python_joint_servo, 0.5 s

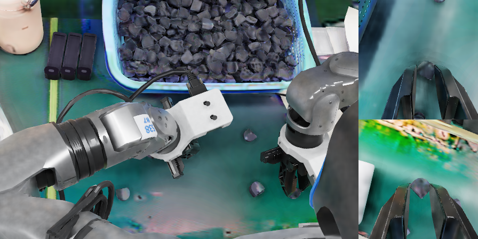R joints -85 -41 99 8 2 -56 74, 145 -102 39, -48 -16 -86, -32 95 0, 19. L joints -54 60 -64 -26 -58 49 -3, 222 40 18, 17 -54 -83, -94 -34 3, 18. Camera -4 201 718, 34 -19 -92, -6 -98 18
right.servo_j([-1.481, -0.712, 1.723, 0.146, 0.030, -0.971, 1.288])
right.gripper.move(0.019)
left.servo_j([-0.945, 1.051, -1.112, -0.449, -1.005, 0.853, -0.048])
left.gripper.move(0.018)

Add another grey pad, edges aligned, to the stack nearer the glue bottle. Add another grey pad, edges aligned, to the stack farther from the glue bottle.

right.servo_j([-1.442, -0.878, 1.712, 0.019, 0.128, -0.691, 1.197])
right.gripper.move(0.011)
left.servo_j([-0.956, 1.202, -1.120, -0.474, -0.912, 0.732, -0.245])
left.gripper.move(0.006)
